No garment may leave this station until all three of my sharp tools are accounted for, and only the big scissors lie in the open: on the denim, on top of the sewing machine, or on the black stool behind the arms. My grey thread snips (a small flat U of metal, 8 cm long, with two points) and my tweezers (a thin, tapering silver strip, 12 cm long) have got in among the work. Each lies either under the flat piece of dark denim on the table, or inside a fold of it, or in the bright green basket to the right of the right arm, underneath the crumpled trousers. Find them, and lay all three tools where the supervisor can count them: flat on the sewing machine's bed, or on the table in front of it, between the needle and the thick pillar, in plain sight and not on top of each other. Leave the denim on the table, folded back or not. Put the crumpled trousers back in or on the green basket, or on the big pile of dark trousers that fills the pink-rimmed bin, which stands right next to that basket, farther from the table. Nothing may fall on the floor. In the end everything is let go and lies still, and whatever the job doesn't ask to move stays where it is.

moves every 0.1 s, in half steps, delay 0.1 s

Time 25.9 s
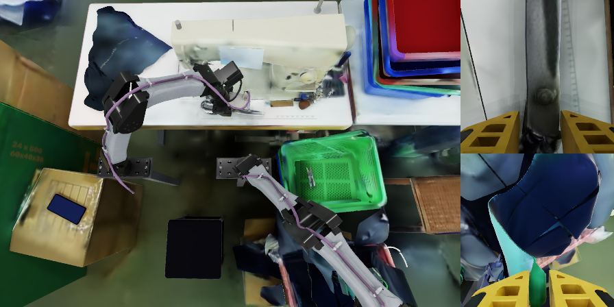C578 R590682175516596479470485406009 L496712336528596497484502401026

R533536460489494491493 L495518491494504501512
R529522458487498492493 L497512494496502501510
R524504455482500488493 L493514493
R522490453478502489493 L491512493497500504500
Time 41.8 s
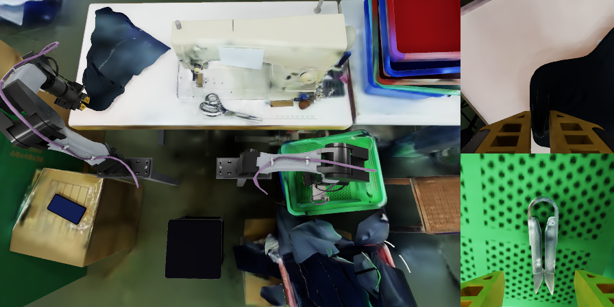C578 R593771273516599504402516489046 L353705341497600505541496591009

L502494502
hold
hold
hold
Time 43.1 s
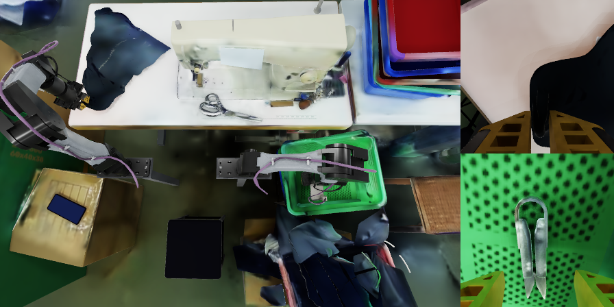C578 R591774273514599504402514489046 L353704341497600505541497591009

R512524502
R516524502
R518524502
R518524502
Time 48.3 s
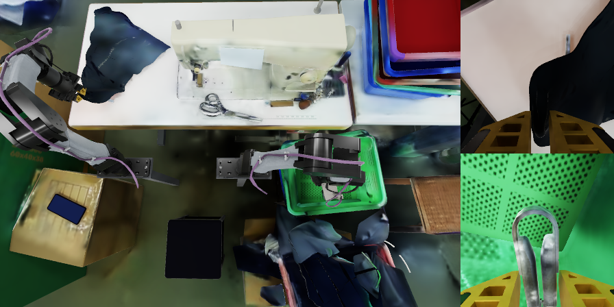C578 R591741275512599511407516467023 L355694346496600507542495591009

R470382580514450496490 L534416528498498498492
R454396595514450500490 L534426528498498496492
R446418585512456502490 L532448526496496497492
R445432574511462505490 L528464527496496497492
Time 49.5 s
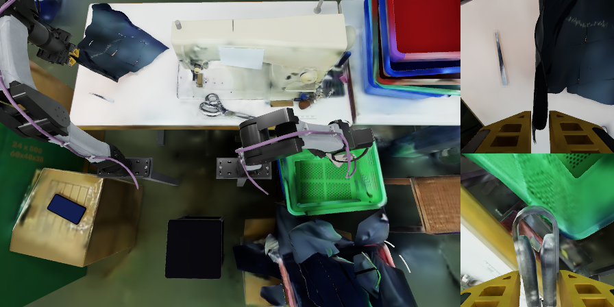C578 R576703301510595528435528429023 L367665364494598521541483590009

R448458563510470497490 L520504560504502499492
R460468549508476497490 L514508549
R456474548508478499490 L513512553502502500492
R450482551508476499490 L517514556502502500492
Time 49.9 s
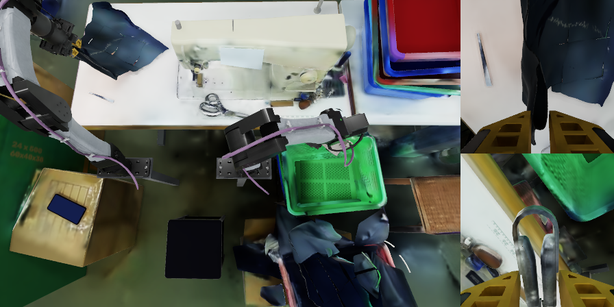C578 R570697309509594532446532422023 L370662371494597525541479589009

R437478562508472497490 L521514568504502499492
R454480548508480497490 L515518555
R453486546510482497490 L515522555502502500492
R447494547510484499490 L518524560504502499492
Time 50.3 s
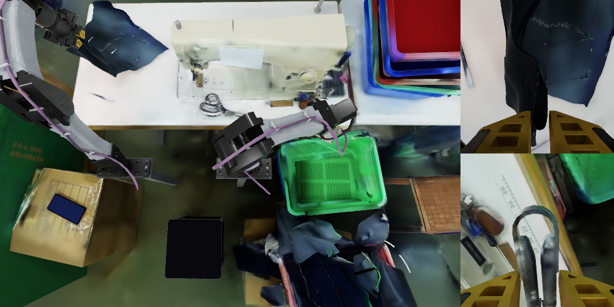C578 R561693317507593535458535416023 L373661378495596528540476588009

R435494559510480497490 L523524574506504499492
R456490550509484495490 L518526562504504499492
R460492547511488495490 L518532564504506499492
R455500546511488495490 L521534568504506499492
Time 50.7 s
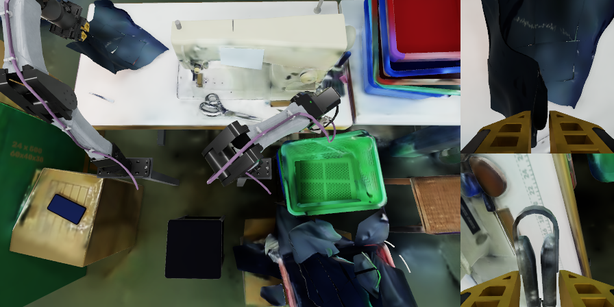C578 R550692323504592538469537413023 L376660385496595531540473588009

R441502556513484492490 L526538579506506499492
R464498549513488492490 L521536568504506499492
R470498552513492490490 L523542568504506499492
R469502556515492488490 L523544574506504499492
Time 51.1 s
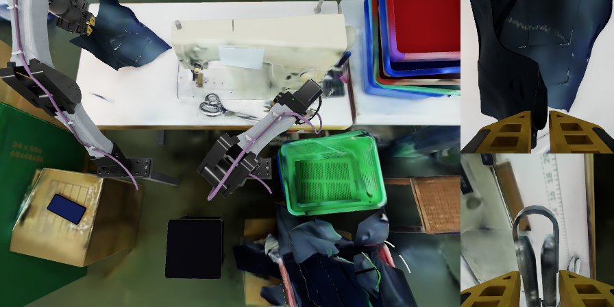C578 R539693328499591541478540411023 L380662392497594533540471587009

R451506563515488488490 L527548583508504499492
R470500552515494488490 L519544572508504501492
R479502557515498488490 L519548574508504501492
R478508565515500488490 L520550576508504501492
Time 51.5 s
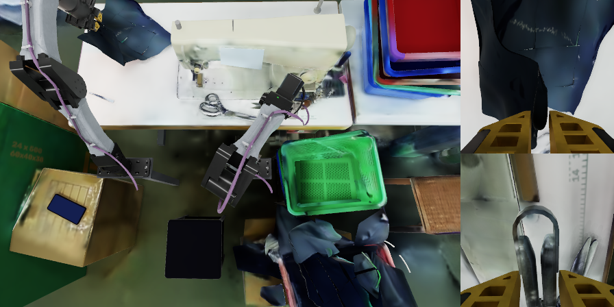C578 R529696333496590544487543411023 L383665398498594534540470586009

R463514575515496488490 L521556584508504501492
R478510563513500490490 L517552572506504501492
R482514567513506490490 L517558570506504501492
R479518571513508490490 L519562570506504501492
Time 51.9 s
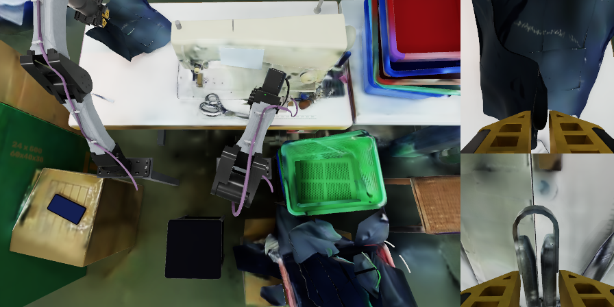C578 R521698340495589545494545411023 L386669405499593536540468586009

R466524579513504490490 L519568574506504499492
R465522577513504492490 L524584580506504499492
R475516572515508492490 L527596583506504499492
R487506560517510492490 L523584570504504499492
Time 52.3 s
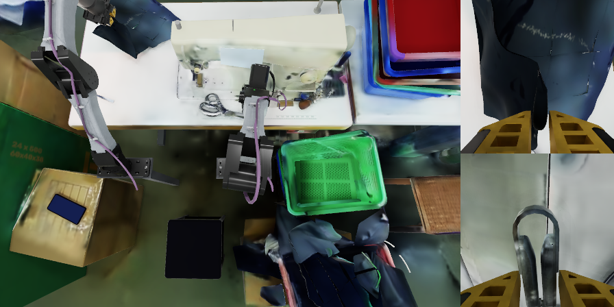C578 R513703346495589545498545411023 L388676412499593536540467586009

R500512550515510494490 L522586566506504501492
R512522545513510494490 L522590562504506501492
R513522539509508495490 L517584552504506501492
R512522535509506495490 L519608554
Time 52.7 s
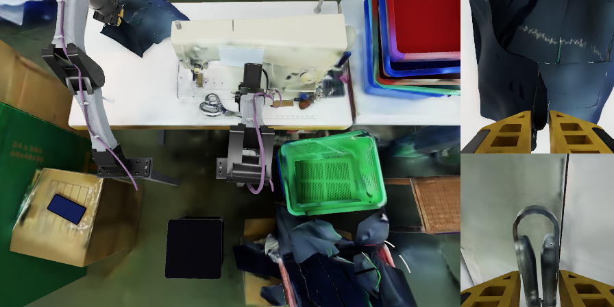C578 R511706350496588547497547412023 L391683418500593538540465585009

R510518535511506495490 L519628556
R510520533511504495490 L521644558
R510516529511504495490 L520640550496506501492
R510506529511504495490 L521634538492506501492
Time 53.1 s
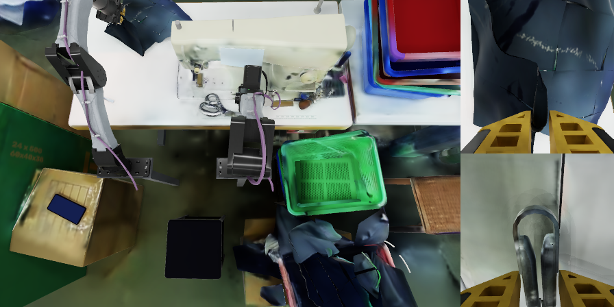C578 R511710350497588547496547412023 L391685423500591542540462583009

R510504529511504495490 L526644531490506499492
R510504529509504495490 L527636521486506500492
R509504525507504495490 L526628513486506498492
R509504523507504495490 L518612496482508500492
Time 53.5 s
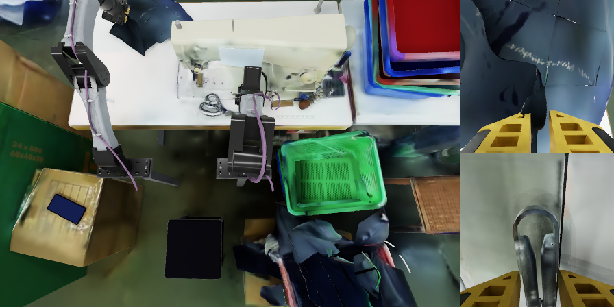C578 R511711351497588548496548412023 L393690429500589546539458582009

R509502523507504495490 L506598485480508501492
R509502523507504495490 L504592483478506501492
R509502523507504495514 L504590481478506501529
R506500519507504495512 L504584481480506503529
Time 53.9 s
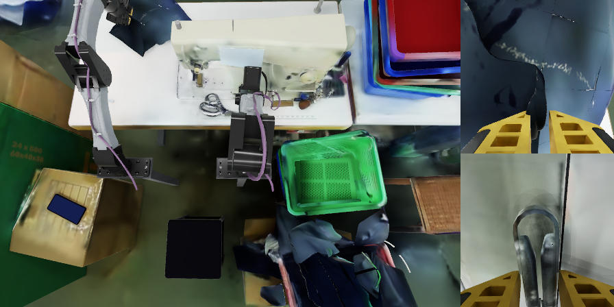C578 R512712352497587548496548413023 L394695430500589546539458582012

R504496518508502497511 L502558482484506502521
R503496510 L503518492494504501500
L502486504
L503480506
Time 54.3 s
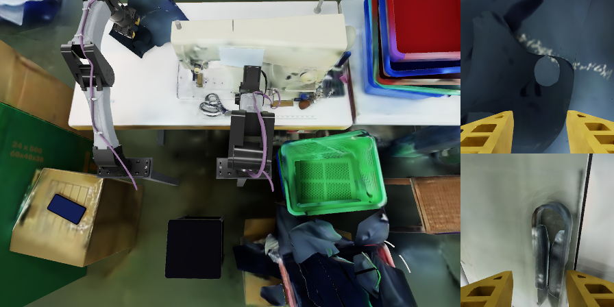C578 R512711354499586552496552414034 L394706427500593536541467585036

R500484486 L498454496
R499466474 L492428485
R503452463496500501500 L486406468504498499500
R509446457 L476384453504498501500
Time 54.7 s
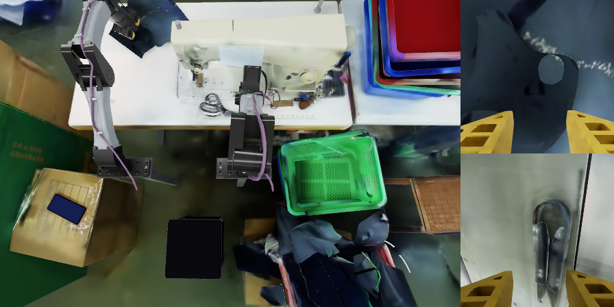C578 R512709353500585553496553415034 L394706425500594534542469585036

R512450454492500501500 L471368443504498501500
R510464465490500501500 L475388459506498501500
R520462467488500502500 L465424446500496500500
R530458466486498502500 L458460427492496499500
